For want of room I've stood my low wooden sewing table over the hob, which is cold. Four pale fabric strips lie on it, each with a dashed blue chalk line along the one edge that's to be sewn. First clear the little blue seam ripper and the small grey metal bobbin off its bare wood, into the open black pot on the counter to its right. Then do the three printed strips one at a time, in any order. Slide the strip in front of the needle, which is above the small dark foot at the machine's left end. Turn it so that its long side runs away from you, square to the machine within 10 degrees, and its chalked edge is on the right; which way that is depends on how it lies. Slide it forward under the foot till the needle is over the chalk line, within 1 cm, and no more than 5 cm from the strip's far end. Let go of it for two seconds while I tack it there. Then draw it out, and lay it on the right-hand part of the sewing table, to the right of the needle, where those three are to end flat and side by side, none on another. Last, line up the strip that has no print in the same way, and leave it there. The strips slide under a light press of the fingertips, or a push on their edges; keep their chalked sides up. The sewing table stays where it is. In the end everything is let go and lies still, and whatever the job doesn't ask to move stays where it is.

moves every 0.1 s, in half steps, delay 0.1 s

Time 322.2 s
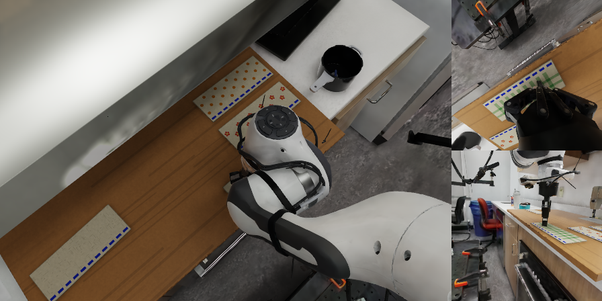C568 R517715315497600499401496486000e571586230

R556532576499496492500
R543534567499496492500
R542532564498498490500
R538528558496500492500
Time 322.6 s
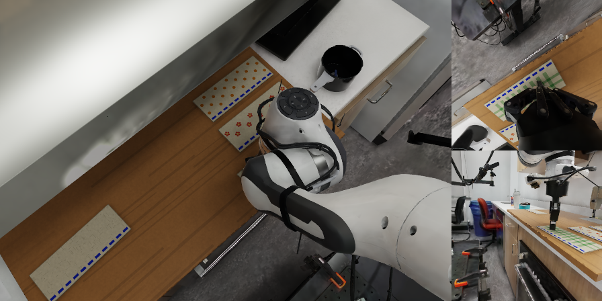C568 R524715323497600500401497485000e571586232

R536526556496500492500
R533526551496498492500
R531526550496498492500
R528526547496500492500
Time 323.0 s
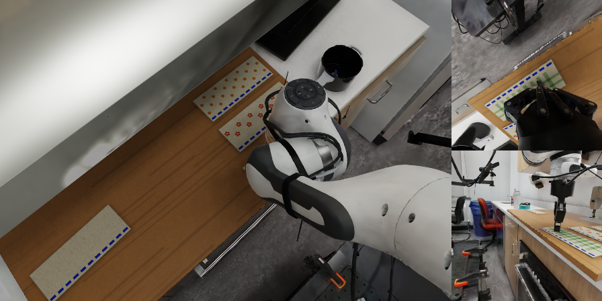C568 R528715327497600500401497485000e570587234

R528526544498500493500
R523524541498500493500
R523524541498500493500
R525524542498500493500
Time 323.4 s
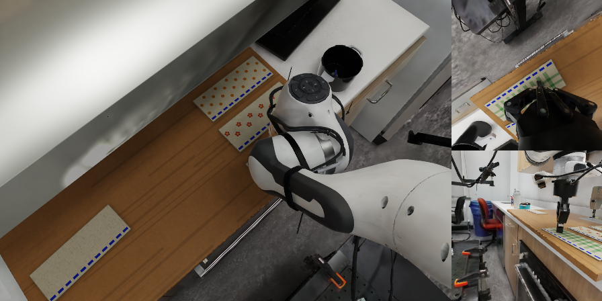C568 R530715330497600500401497485000e569588236

R522524539498500493500
R520524535496500492500
R515524531496500492500
R515526528498500493500
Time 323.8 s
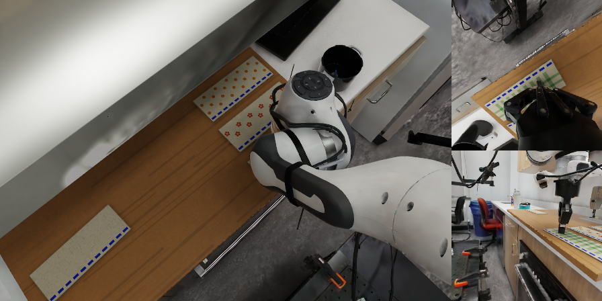C568 R531715332497600499401497485000e569588236

R515526528498500493500
R500500500500500500500
hold
hold
hold
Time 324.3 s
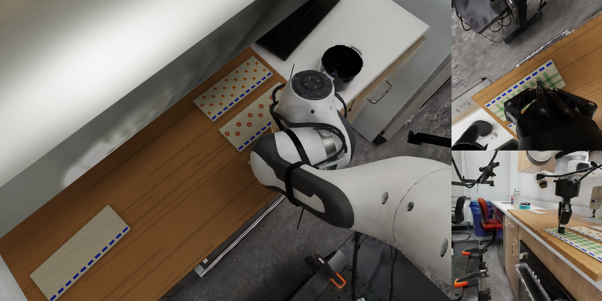C568 R531715331497600499401497485000e569588236

R499500504
R499500507
R499500507
R499500507
R499500507
R499500507
R499500507
R499500507
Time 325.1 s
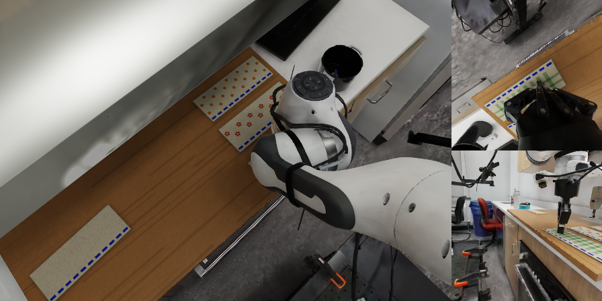C568 R531715331497600499401497485000e569588236

R498500506
R498500506
R498500506
R498500506
R498500506
hold
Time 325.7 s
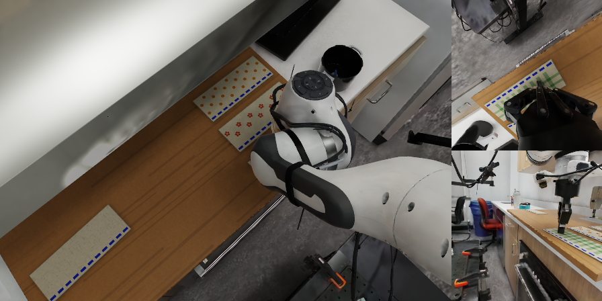C568 R531715331497600499401497485000e569588236

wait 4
R500490497
R500478497
R492454494500500497500
R486430488500500494500
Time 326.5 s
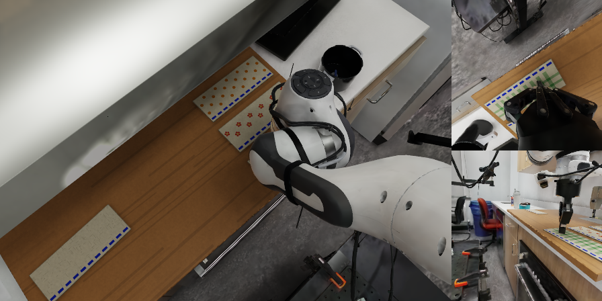C568 R531715332497600499401497484000e569588236

R467428475501498493500
R451436462502500494500
R436456452
R431472445501500496500
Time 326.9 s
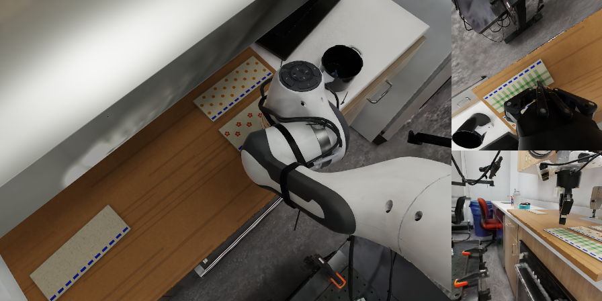C568 R526708331498600499402498482000e570587234

R431480445
R433484446
R434484447501500496500
R433484449
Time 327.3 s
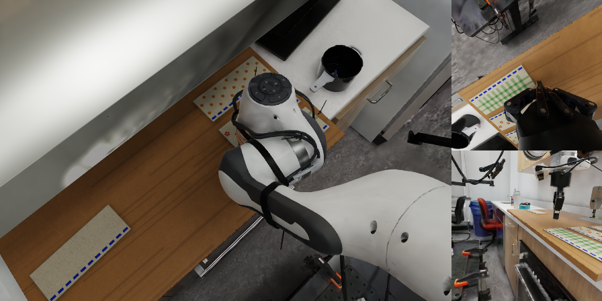C568 R512707323498600499402498481000e568587232

R432484451
R431484452501500496500
R431486455
R430488456
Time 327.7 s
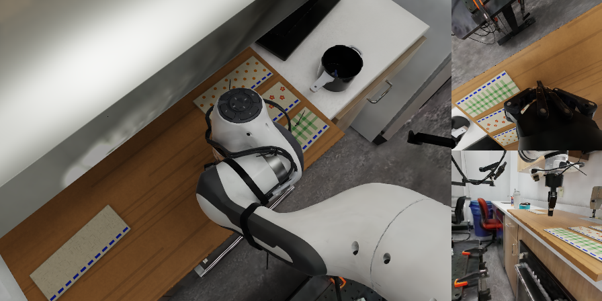C568 R500706316498600499402498478000e566587231

R428490458501502496500
R428492458
R425492458500502494500
R425494458
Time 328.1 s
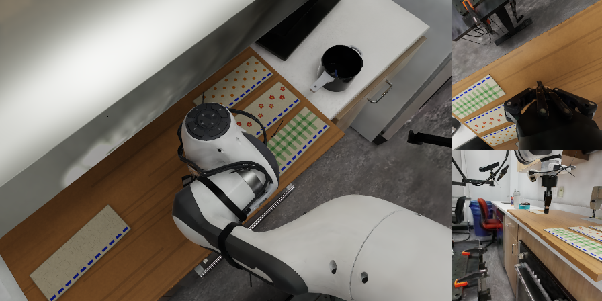C568 R488706309498600499403498477000e563587231

R423492458501502496500
R423494458
R424492457501502496500
R425492458
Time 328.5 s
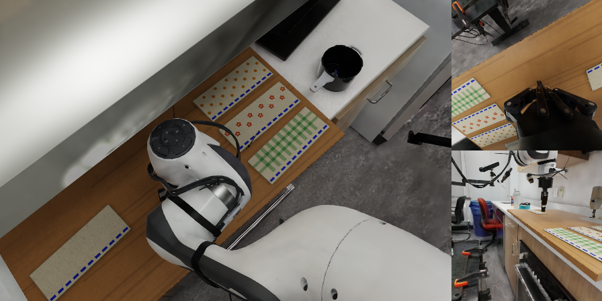C568 R475706302498600500403498475000e558589231

R424492460498502496500
R423492461500502497500
R423494461500502497500
R423494458
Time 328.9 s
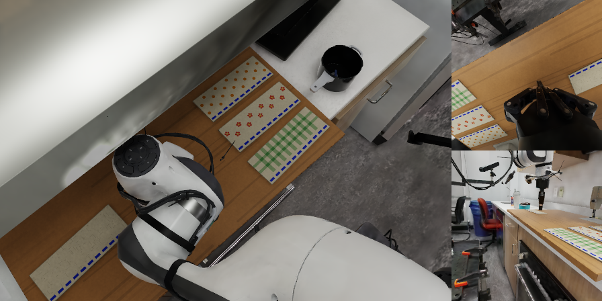C568 R465706297499600500404499473000e554590231

R421494457498502496500
R421492457
R420492459500502497500
R420494459
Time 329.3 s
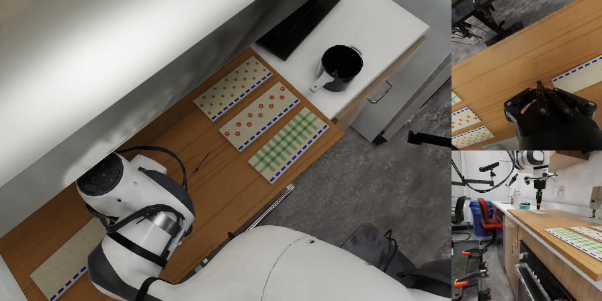C568 R453706290499600500404499471000e547592232

R420494459500502497500
R421494460
R420494462
R420492462501502496500
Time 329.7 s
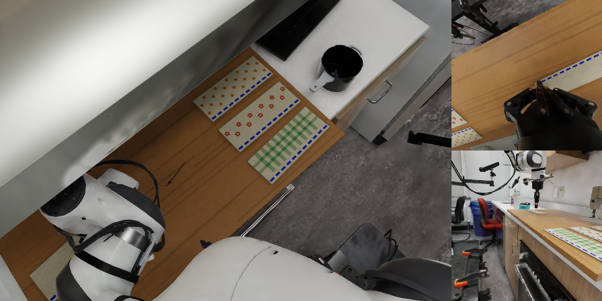C568 R439706282498600500405498469000e540596232

R420492462
R419494463
R420496464501502496500
R420498467
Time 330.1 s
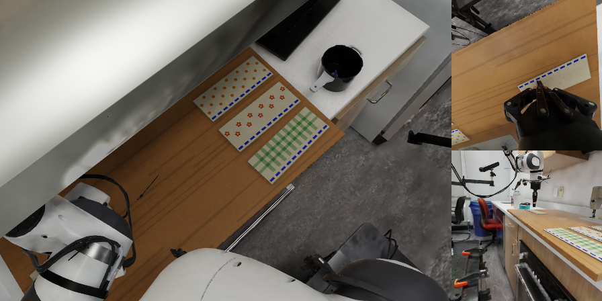C568 R426706275498600499405498468000e533601232

R422504468
R428506474502502494500
R445506482504504495500
R454508490504504495500
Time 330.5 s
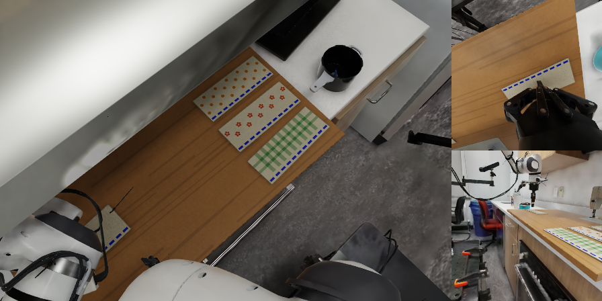C568 R415707269499600498406498466000e525607232

R464506493504504495500
R470504496504504495500
R474502497503504497500
R480500499503506497500
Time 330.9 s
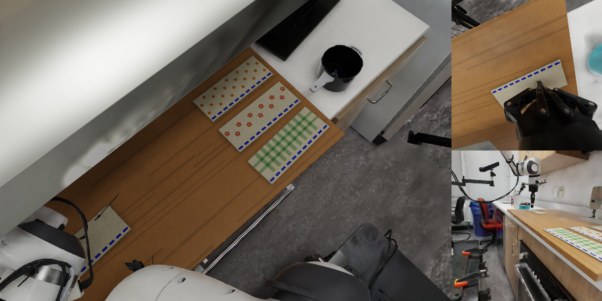C568 R409710266499600498406498465000e521611232

R487498500504506495500
R490496499504506495500
R490496499504506495500
R490496499505506497500
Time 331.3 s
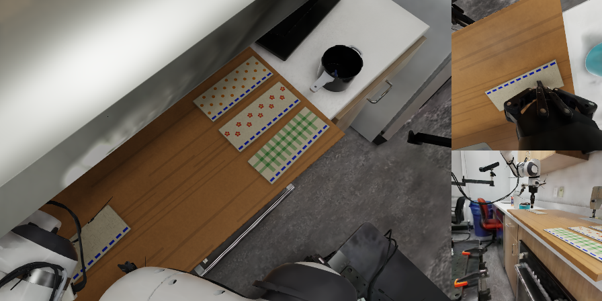C568 R405711265499600498406498465000e518614232

R492498501505506497500
R497496503503506497500
R500494506503506497500
R505490507503506497500
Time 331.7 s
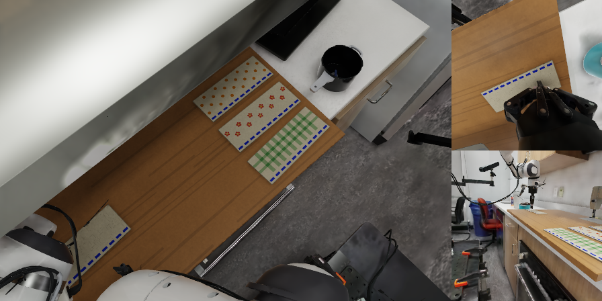C568 R403712264499600498406498465000e517616232

R506490508503506497500
R508488506503506497500
R508490506503506497500
R508490506
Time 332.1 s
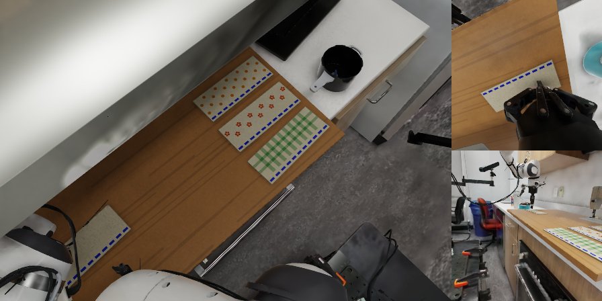C568 R403712264499600498406498465000e516616232

R506492505
R506494505
R506496502
R503498500
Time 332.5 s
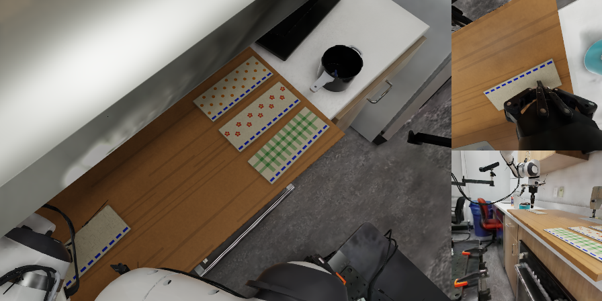C568 R404711265500600500406500467000e516616233

R503498497
R503498497
R504498498
R504498498
R504498498
R504500498
R504500498
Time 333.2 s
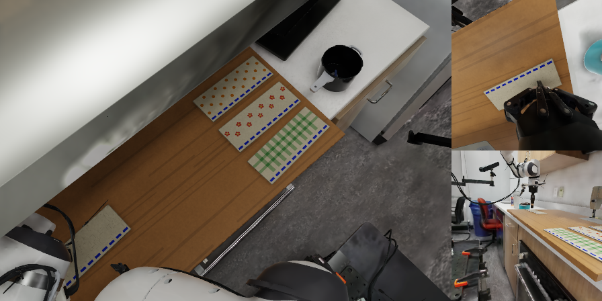C568 R404711265500600499405500467000e517616233

R504502498
hold
hold
hold
hold
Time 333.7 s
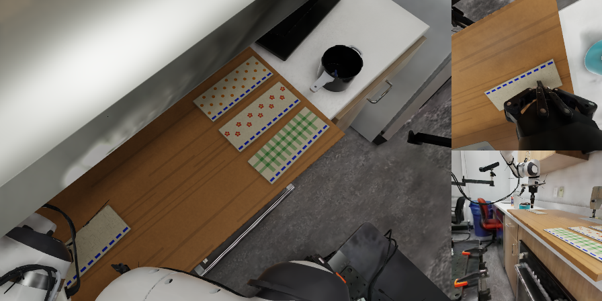C568 R404711264500600499405500467000e517616233

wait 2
R497510500
R497522500
R496540502501500498500
R493552502
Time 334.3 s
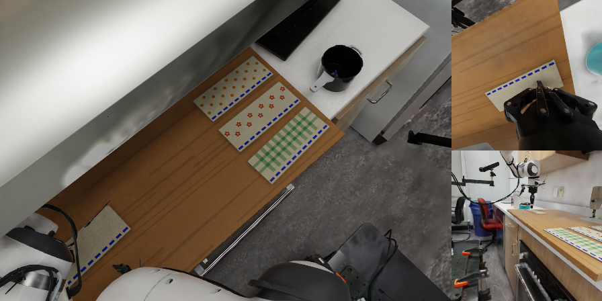C568 R405712264501600499405500467000e517616233

R489558504
R486560504
R486548504
R486548504
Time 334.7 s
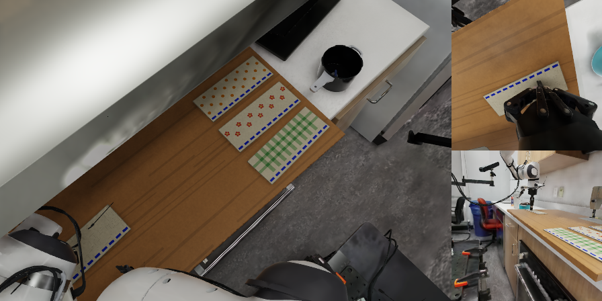C568 R406715264502600499406501467000e517616233

R486548504
R486546504
R491546508500498500500
R494544513500496500500
R505544525500490500500
R516544540500482500500
R534542560500470500500
R550542574500462500500
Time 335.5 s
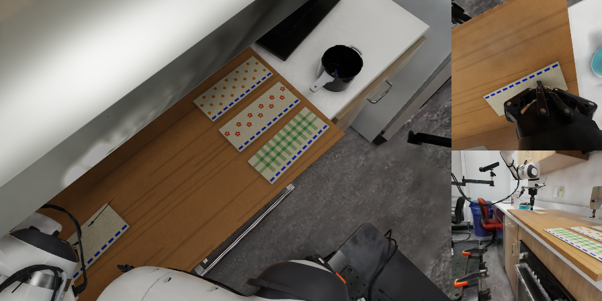C568 R406715265501600499406501465000e517616233

R565540584498456499500
R573538585498452499500
R578534584500444497500e533480535
R589536599498436499500e539478543
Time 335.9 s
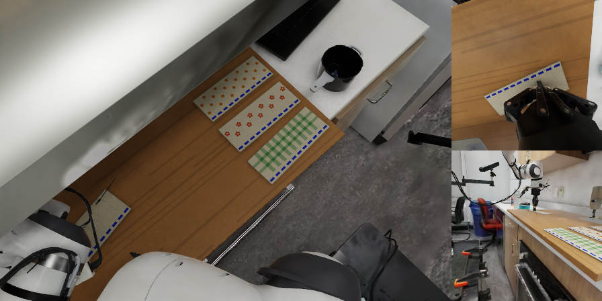C568 R410715272500600500412500453000e519614236

R594534603497440497500
R586534591497446497500
R582530582497438497500e534484534
R595530601498428499500e541482542
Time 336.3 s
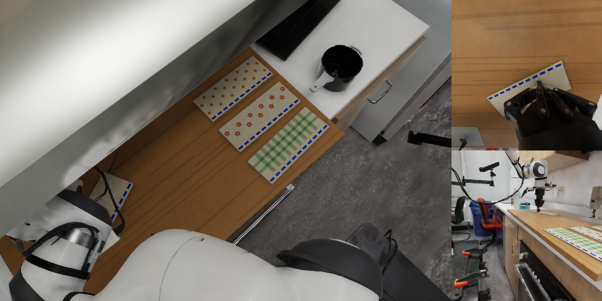C568 R419715283501600500426501433001e524611240

R600532608498436499500
R587534592498444499500
R573536575498448499500
R566536568498450499500
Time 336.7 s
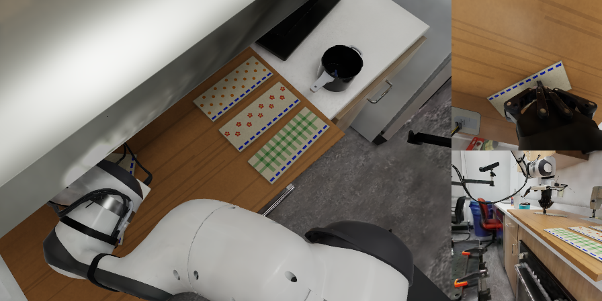C568 R431715298501600500450500414000e530607245

R566532571498452499500
R569532576498452499500
R571532578498452499500
R569536579498452499500
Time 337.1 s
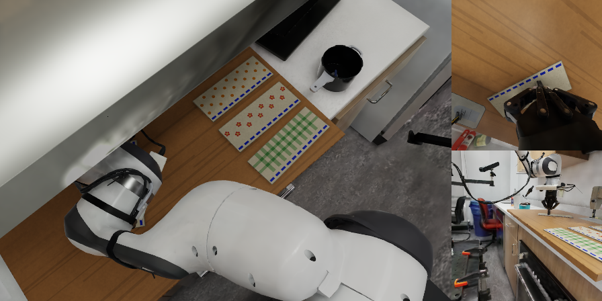C568 R440715307501600500471500404000e534606248

R568532578497454500500
R565530575497454500500
R549532557498466499500
R544532553498470499500
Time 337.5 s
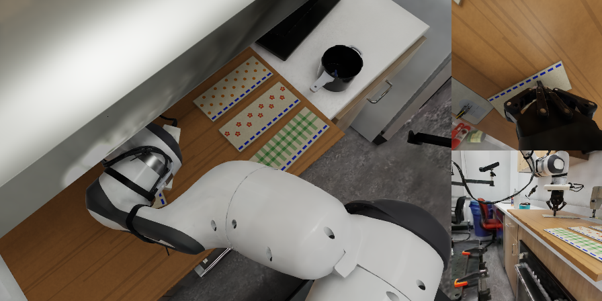C568 R449715318501600500492500400000e538605251

R539532546498472499500
R538532545498474499500
R533532541498480499500
R532532537498484499500
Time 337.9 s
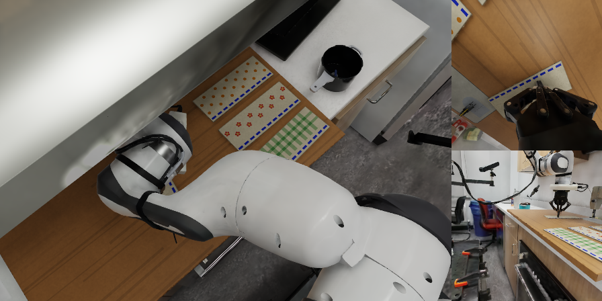C568 R453715322501600500503500400000e540605253

R527532533497486500500
R525532532497486500500
R524532531497488500500
R524532531498490499500
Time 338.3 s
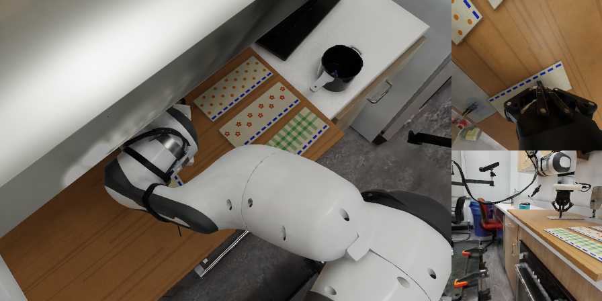C568 R456715326501600500510500400000e541605254

R522532529498490499500
R521530528498490499500
R518530525498492499500
R515530523498494499500
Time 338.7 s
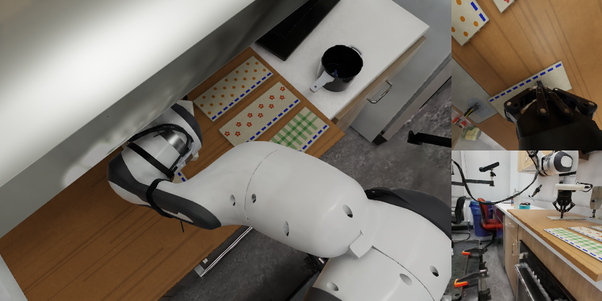C568 R458715328501600500513500401000e542605255

R513530519
R511530517
R500500500500500500500
hold
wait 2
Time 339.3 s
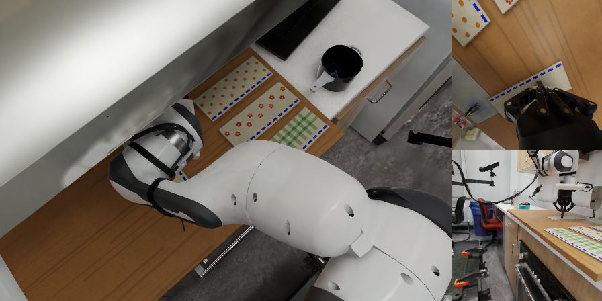C568 R459715328501600500513500401000e542605255

hold
R499500504
R499500504
R499500504
R499500504
R499500504
R499500504
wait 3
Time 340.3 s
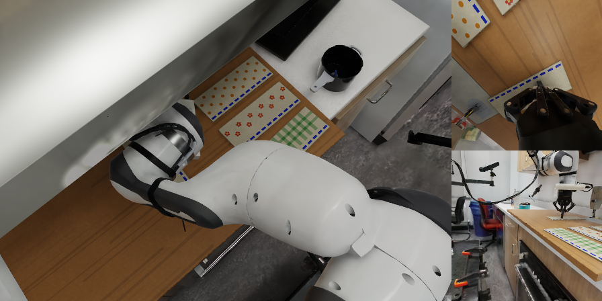C568 R459715328501600500513500401000e542605255

hold
R497500500
R496500502
hold
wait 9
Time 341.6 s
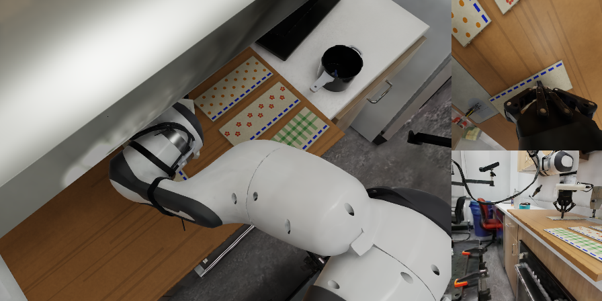C568 R458715329501600500513500401000e542606255

hold
R501518498
R501534498
R501534498
R501534498
R497534503
R496534507497498500500
R489534522
R483534533497494500500
R478534544498492499500
R476534550498490499500
R475534555498488499500
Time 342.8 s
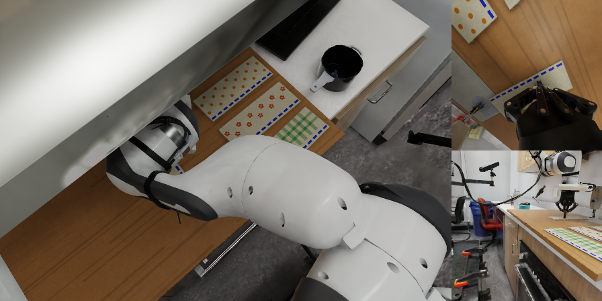C568 R456715332501600500513500401000e540608258

R474534556497488500500
R474534556497488500500
R475534555497488500500
R480534546498488499500
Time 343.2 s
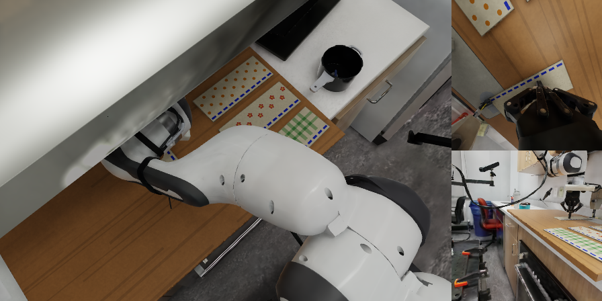C568 R452715340501600500516500401000e537614262

R483534536498490499500
R491532524498492499500
R494530513498492499500
R498528509498492499500
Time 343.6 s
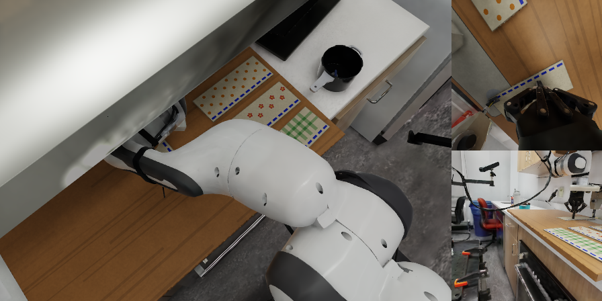C568 R450715344500600500518500402000e535618265

R499524504497492497500
R500520503497492497500
R502516501498492499500
R502500501498492499500
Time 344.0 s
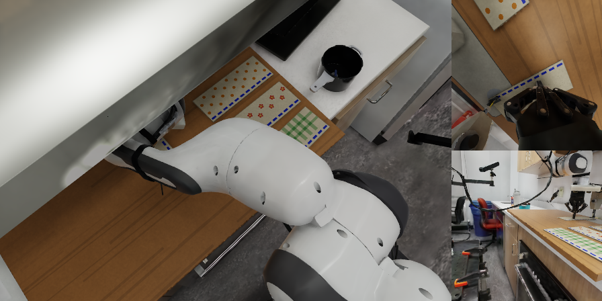C568 R450715345501600500518499402000e535620265

R503484500498492499500
R503476500498494499500
R500472500500494500500
R501478498500494500500
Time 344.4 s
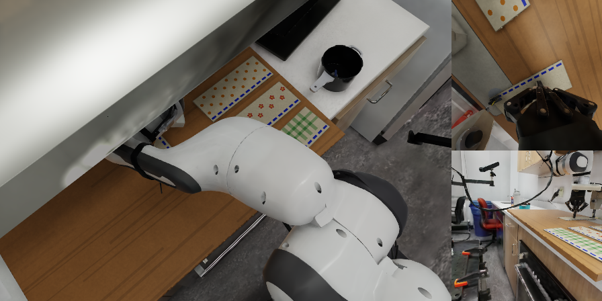C568 R450714345501600499518499402000e534620265

R502486494500492500500
R504490493498492499500
R505492491498492499500
R504492493498492499500
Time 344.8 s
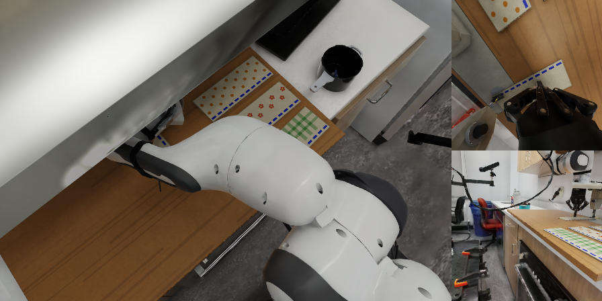C568 R449712346501600500518499402000e534620265

R504494493498492499500
R504494493
R502494494
R501496496
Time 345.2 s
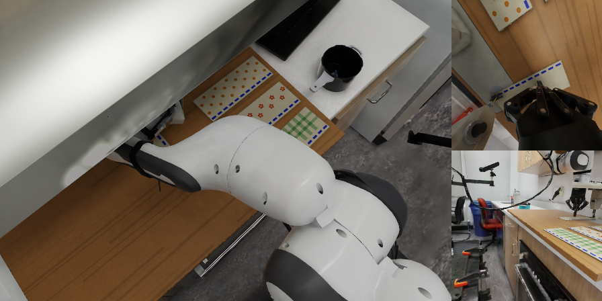C568 R450712345501600499521499402000e534620265

R501496496
hold
hold
hold
